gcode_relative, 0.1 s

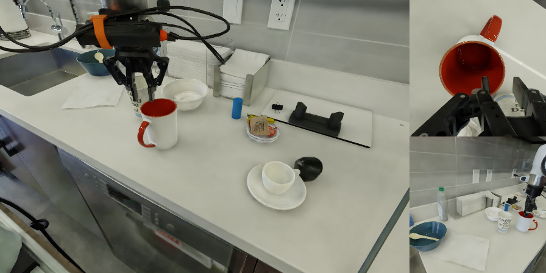R 398 -62 135, 1 2 -100, -51 86 1, 35. Camera 66 -431 398, 66 40 -63, 51 -86 0

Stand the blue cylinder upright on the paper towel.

G91 G1 X18.8 Y-13.0 Z-2.0 A0.2 B-0.2 C-1.2 S41.1
